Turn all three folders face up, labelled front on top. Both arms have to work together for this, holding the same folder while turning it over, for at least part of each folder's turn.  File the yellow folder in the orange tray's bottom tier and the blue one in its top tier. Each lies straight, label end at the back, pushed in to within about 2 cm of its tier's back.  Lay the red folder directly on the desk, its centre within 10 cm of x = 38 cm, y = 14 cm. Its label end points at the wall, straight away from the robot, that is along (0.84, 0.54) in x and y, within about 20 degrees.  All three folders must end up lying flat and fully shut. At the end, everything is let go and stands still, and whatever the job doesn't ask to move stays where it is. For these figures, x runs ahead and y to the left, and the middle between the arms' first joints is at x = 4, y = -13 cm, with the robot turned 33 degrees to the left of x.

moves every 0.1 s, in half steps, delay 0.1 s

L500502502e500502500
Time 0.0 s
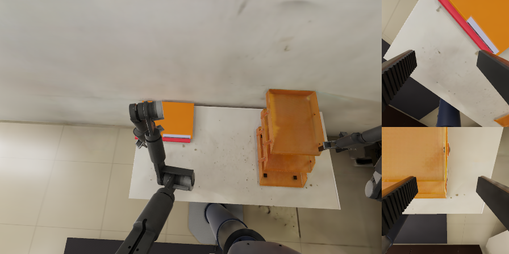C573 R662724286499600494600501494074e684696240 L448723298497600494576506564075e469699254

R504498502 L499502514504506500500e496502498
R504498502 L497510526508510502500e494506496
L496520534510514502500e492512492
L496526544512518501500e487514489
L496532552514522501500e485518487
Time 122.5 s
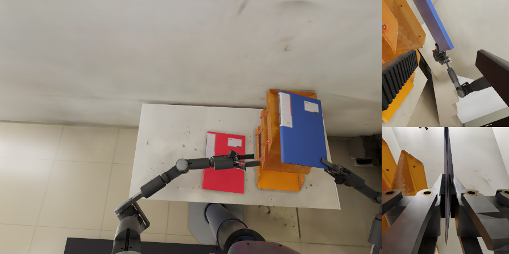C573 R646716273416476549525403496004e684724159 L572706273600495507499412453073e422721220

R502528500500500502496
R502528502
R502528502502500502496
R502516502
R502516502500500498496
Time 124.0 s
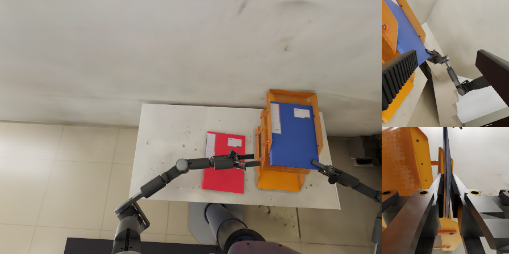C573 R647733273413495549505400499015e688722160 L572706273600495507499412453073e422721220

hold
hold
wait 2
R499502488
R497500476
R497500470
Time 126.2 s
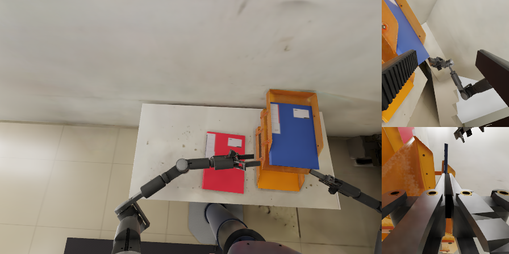C573 R645734263413499549501400499000e686720148 L572706273600495506499412453073e422721220

R503498528
R503500518
R503498520
R503500526
R503498530
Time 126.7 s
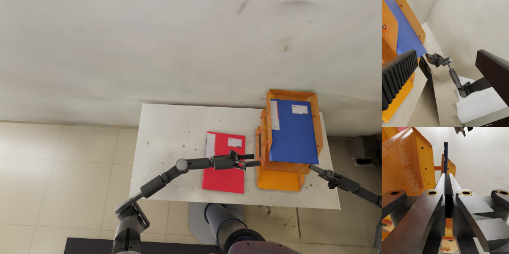C573 R645734269413499549501400499000e688721154 L572706273600495506499412453073e422721220

R503498530
R503498530
R501498518
R504486498500500500519
R509476484498500500519
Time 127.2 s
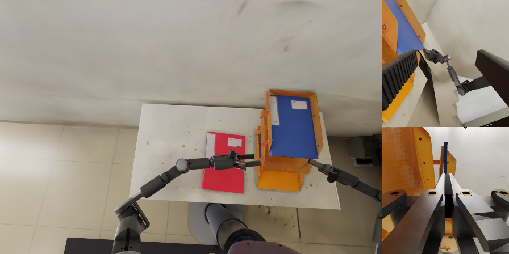C573 R646733274413499549501400499001e689721159 L572706273600495506499412453073e422721220

R511474479500500500535
R511476479500500500522
R511474479500500500532
R509474478500500498522
R509474478500500500532
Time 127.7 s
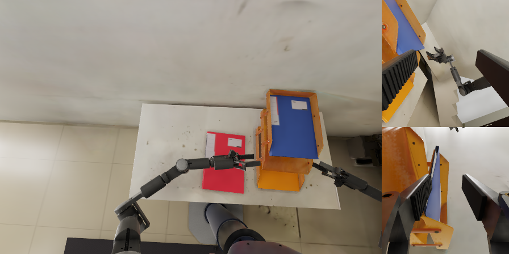C573 R649726270413499549501400500047e691720155 L572706273600495506499412453073e422721220

R511474477500500500522
R507486488498500500514
R502498496
hold
hold
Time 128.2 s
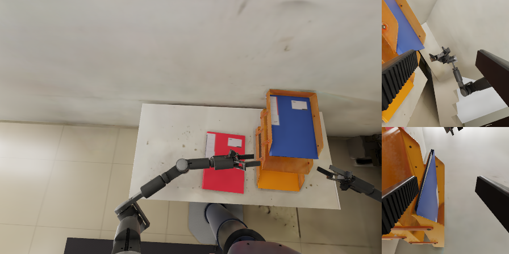C573 R650722267413499549501400500073e692718151 L572706273600495506499412453073e422721220

hold
hold
hold
hold
hold
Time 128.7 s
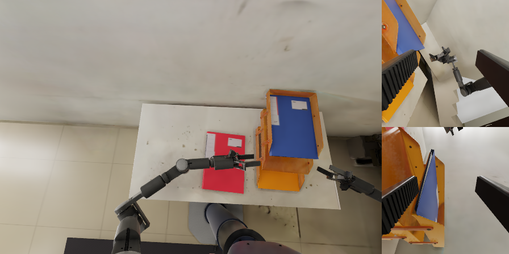C573 R650722267413499549501400500073e692718151 L572706273600495506499412453073e422721220

hold
hold
hold
hold
hold
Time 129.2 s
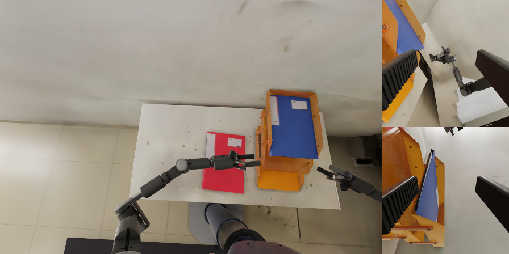C573 R650722267413499549501400500073e692718151 L572706273600495506499412453073e422721220

done
